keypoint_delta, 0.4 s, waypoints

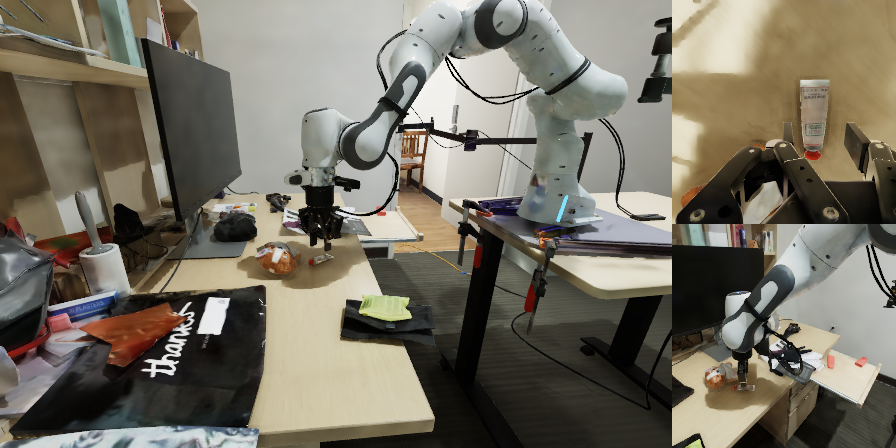R -41 349 783, 1 100 -1, 77 -1 -64, 48. Camera 397, 0 35 94, 100 0 0

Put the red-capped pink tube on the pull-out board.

R502536498494499504502500499
